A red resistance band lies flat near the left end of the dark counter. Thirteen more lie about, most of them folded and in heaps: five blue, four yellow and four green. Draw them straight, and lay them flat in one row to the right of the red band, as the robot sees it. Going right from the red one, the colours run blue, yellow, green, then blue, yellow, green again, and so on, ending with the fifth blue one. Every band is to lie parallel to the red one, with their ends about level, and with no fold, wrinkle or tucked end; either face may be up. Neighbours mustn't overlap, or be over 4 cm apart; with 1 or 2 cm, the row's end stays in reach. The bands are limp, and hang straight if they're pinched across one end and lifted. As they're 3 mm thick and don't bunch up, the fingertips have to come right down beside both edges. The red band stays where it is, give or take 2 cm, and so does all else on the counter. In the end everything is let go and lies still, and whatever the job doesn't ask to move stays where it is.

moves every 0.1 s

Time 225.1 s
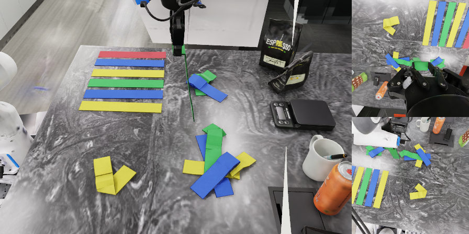C544 R499606420500600502496498600049e382559421

R526503519498507500490e529512502
R518499501498505500490
R512497493498503500490
R509497492498502500490
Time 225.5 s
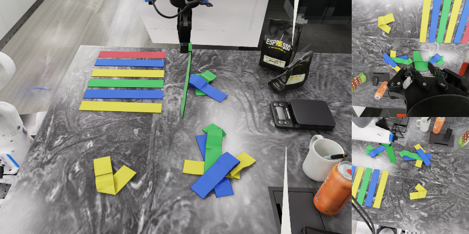C544 R504608426500600502501498600049e386561422

R507498494
R506499496
R505500497
R503500498
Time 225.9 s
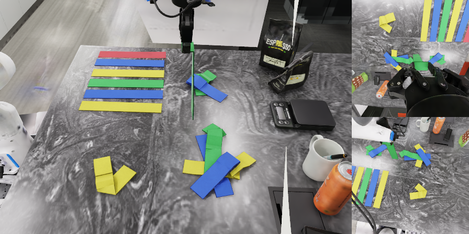C544 R505607425501600501502499600049e388562422

hold
hold
hold
hold
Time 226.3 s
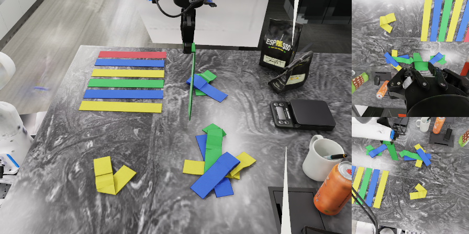C544 R506607425500600500502500600049e389563421

hold
hold
hold
hold
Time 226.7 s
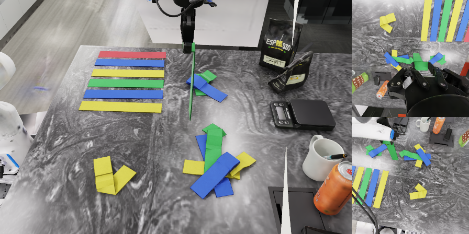C544 R506607425500600500502500600049e389563421

hold
hold
hold
hold
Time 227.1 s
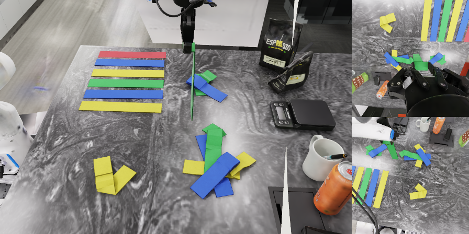C544 R506607425500600500502500600049e389563421

hold
hold
hold
hold
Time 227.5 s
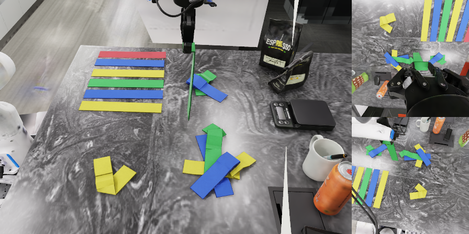C544 R506607425500600500502500600049e389563421

R496503501
R493506500
R485518500
R479529500
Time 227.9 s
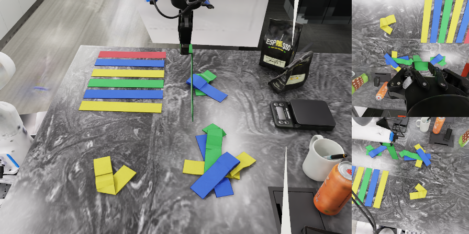C544 R503609425499600499502501600049e387562422

R483526499
R473524499
R465520498
R466516499502500498490
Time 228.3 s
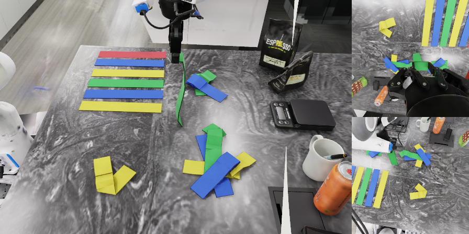C544 R496616425498600498502502600049e379559423

R460511499502500498490
R457506499502500497490
R458503498503499497490
R455504498503499496490
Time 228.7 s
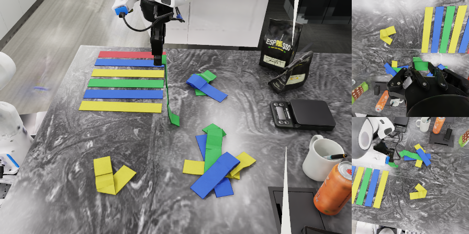C544 R484618426497600497503503600049e367556425

R453507498503499496490
R457509498503499496490
R459517498503499497490
R462524498503499498490
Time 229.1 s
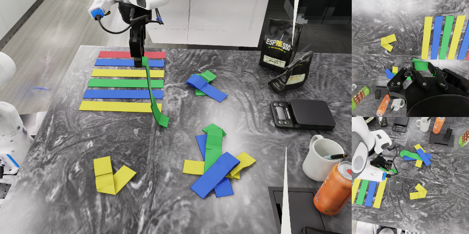C544 R471620426497600497504503600049e353555428

R463530498503498498490
R465534499503498498490
R467536500503498498490
R468537500503499498490
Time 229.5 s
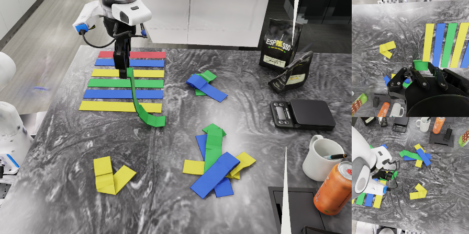C544 R459630425495600497503503600049e343556430

R478527501504499497490
R478527502504499497490
R477528502504498497490
R474532502504498497490
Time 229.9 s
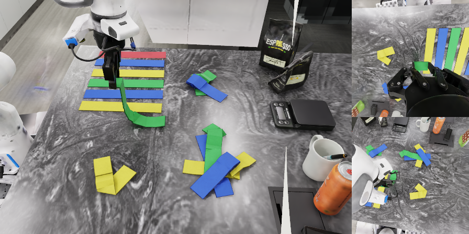C544 R451639425494600497504503600049e336557431

R480524503503498497490
R479525503503498497490
R478527504504498497490
R475531504504499498490
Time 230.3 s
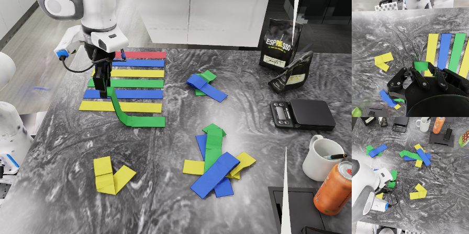C544 R443648425492600497503503600049e330559432

R481525503504499497490
R481525503504499497490
R479527504504498497490
R475531504504498498490
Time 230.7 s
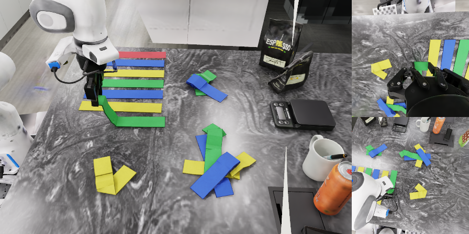C544 R435656425491600497504503600049e325561432

R482524504504498497490
R481526505504499497490
R480528505504499497490
R477532505504499497490
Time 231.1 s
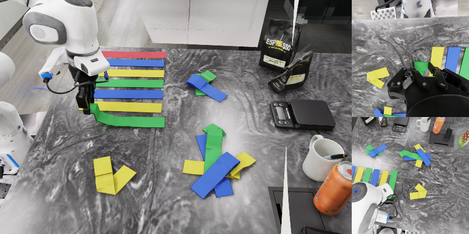C544 R427665425490599497504503600049e319563433

R484524505504498497490
R484525505503498497490
R483527505504498498490
R487523506504499498490
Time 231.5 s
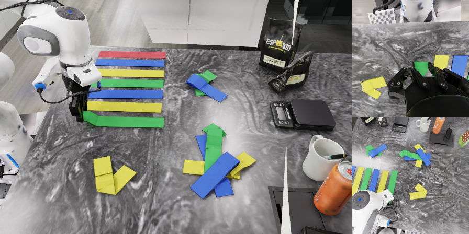C544 R420674424489599497503503600049e315565432

R489517506504499497490
R491510506504499497490
R496504506503499497490
R501501506503498496490
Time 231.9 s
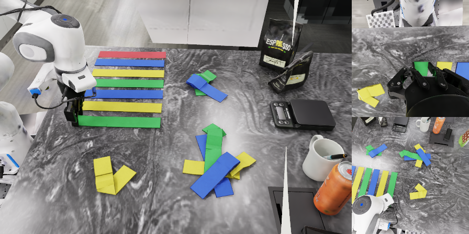C544 R416677424489599497504503600049e312567432

R504500507503498497490
R505499507504499497490
R506499507504499497490
R506499507504499498490
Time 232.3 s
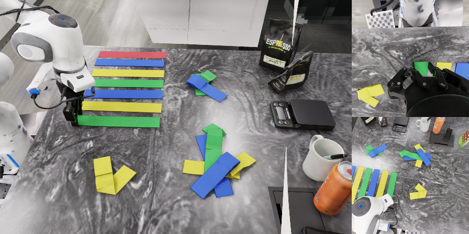C544 R416677425490599498503503600049e311567432

R506499505503499498517
R504499504502499499517
R503499502501499499517
R502499501501500500512
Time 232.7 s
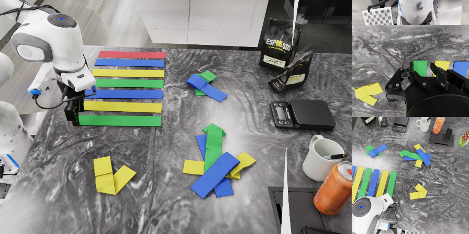C544 R417677426491600500502501600065e311568432

R501499500
R500498500
R500485500
R500473500
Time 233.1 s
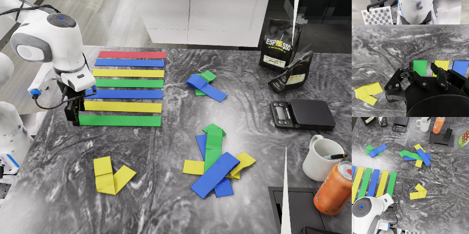C544 R417677426492600500503500600066e310568432

R499450500
R498432499
R497444497
R496462495
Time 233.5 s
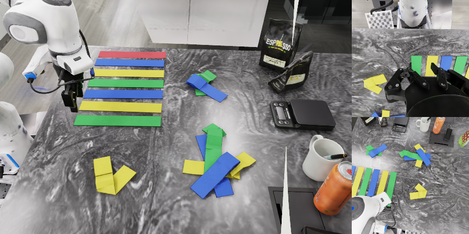C544 R419661428493600503502497600066e305571432

R495483493497500502500
R494494492497500503500
R494497491497500503500e502500507
R494497491497500503500e502500507
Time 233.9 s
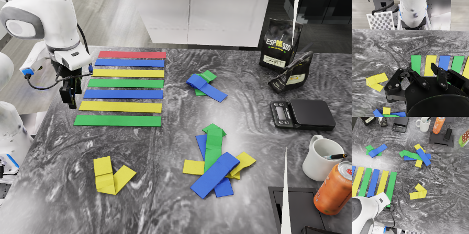C544 R418659428493600502502498600066e304572432

R496496492497500502500
R498496495
R500497498
hold
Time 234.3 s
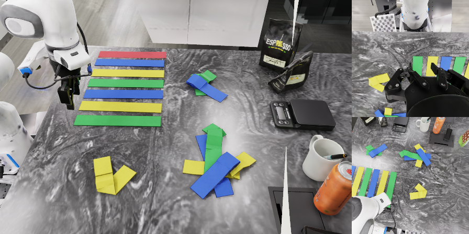C544 R417658426492600501502500600066e304572433

hold
hold
hold
hold
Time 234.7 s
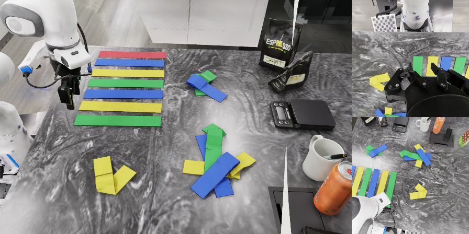C544 R417658426492600500502501600066e304572434

hold
R503499500e503498500
R510494500502497500500e510493500
R522487499503494499500e521485500
R537480497504491499500e535476499
R553475494506488498500e551468497
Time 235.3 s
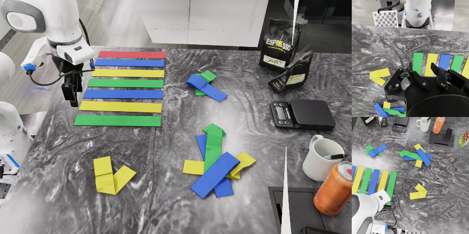C544 R422654425494600500495500600066e308570434

R569472490507485498500e568461493
R584473482508483497500e583458489
R597476474509482497500e597459483
R607481463508481497500e608464478
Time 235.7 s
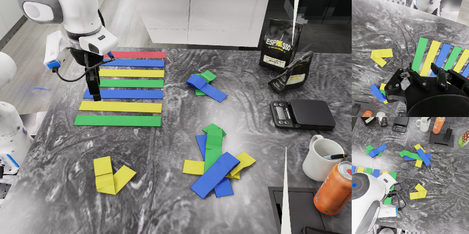C544 R442644420498600505477495597066e326561433

R613488453508480496500e615472472
R617497442506480495500e619482467
R617506432505480494500e619494463
R586510449503487496500e588500470
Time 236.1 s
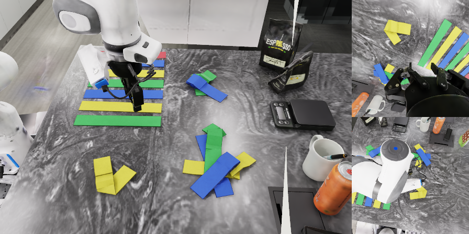C544 R471641402502599510458492590066e354555425

R583515445502487496500e585508468
R581519439501486495500e582516466
R585523428499484493500e583523463
R582531421498485493500e583530461
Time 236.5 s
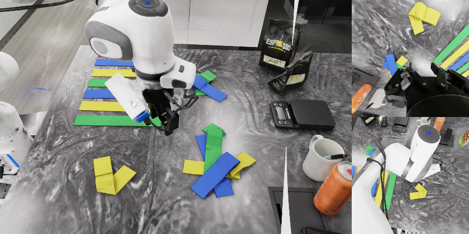C544 R491646383505599511445494583066e376558416

R575537421498486494500e577536460
R565539428497487494500e568538463
R555535439497489495500e556536469
R544528453497491496500e543531476
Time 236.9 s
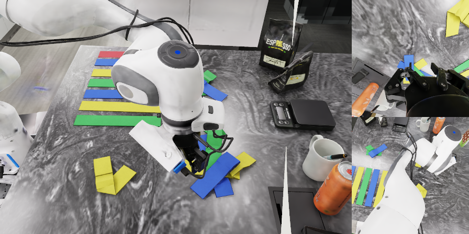C544 R506657362508599510434497575066e393567405

R533517469497494496500e530523485
R524508483498497497500e518514492
R517501493498498497500
R512498498498499497500
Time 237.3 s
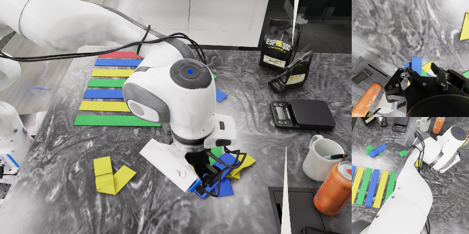C544 R511661356509599510431499573066e399571401

R509498499
R507500500
R506501500
R506501501
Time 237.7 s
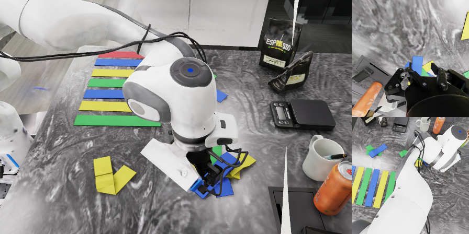C544 R512660355510599509431500572066e399572401

R505501501
R502502501
R501502500
hold
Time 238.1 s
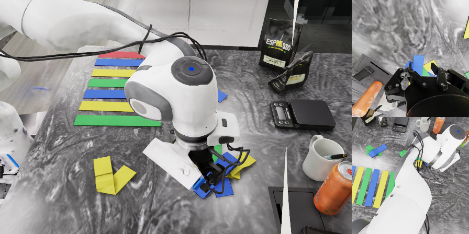C544 R513660356511599508431501572066e399572402

hold
hold
hold
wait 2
R501514502
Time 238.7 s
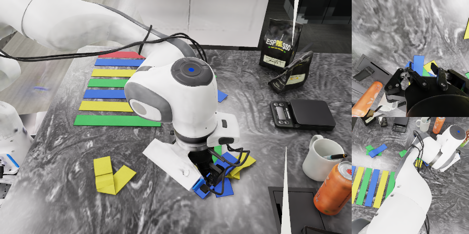C544 R513661355511599508431502572066e400572402

R502529504
R503533504501501501500
R503537505
R504536505
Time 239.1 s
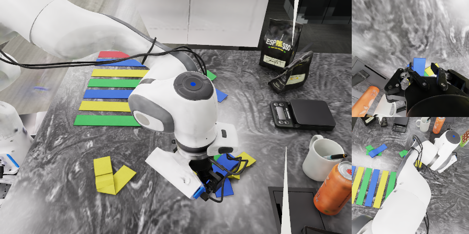C544 R514670356510599508431501572066e402574401

R504530504
R503524504
R502516503
R501509503
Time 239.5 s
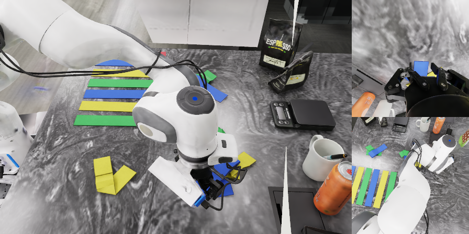C544 R515678356509599508431501572066e404576400

R501505503
R501502503
R501501503
R500501503
R500502503
R500502502
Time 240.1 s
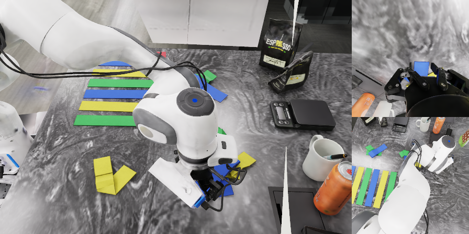C544 R515679357510599508431501572066e404576400

R500501502
hold
hold
hold
R500500501500501500460
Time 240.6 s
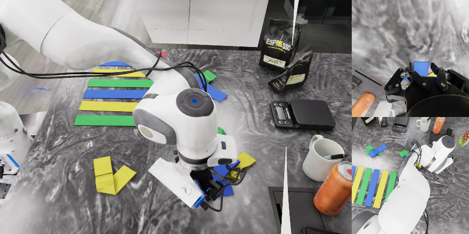C544 R515679357510599509431500573065e404576400

R500500501500500500460
R500500500500500500460
R500499500499500500460
R499500499499500500460
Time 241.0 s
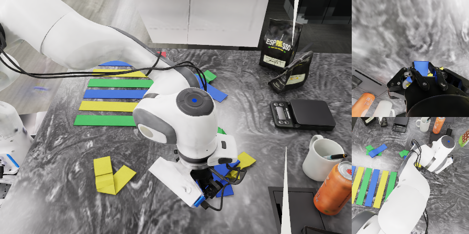C544 R515679357510599509432501573050e404576400

R499499499499500500460
R498495499499500501460
R498490498
R497478497
R496467496
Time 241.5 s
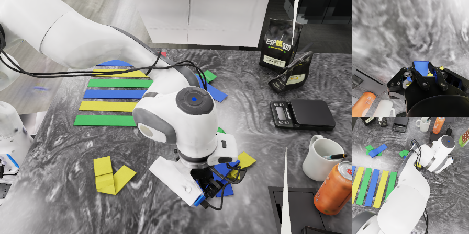C544 R515677357511599508432501573050e404576401

R497450501
R498438505
R499428509500505503490
R501424512500510504490
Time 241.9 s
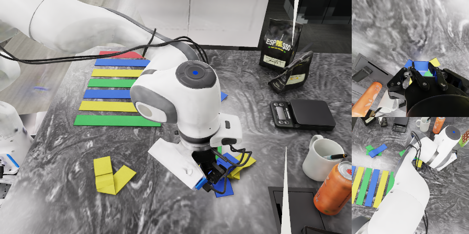C544 R516661359512599508434501575050e401573402

R502422514499514505490
R504422515499516506490
R504423514498518507490
R505423513498518507490
